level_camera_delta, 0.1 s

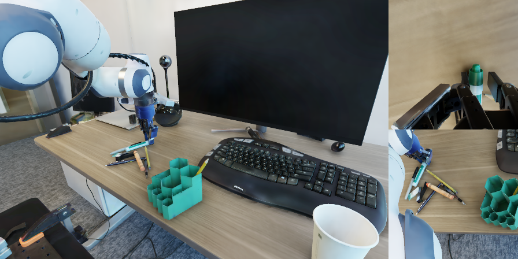R -202 368 787, -2 99 10, 60 9 -80, 31. Camera 388, -2 38 92, 100 4 0

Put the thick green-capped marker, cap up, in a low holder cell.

R501505504502500499499
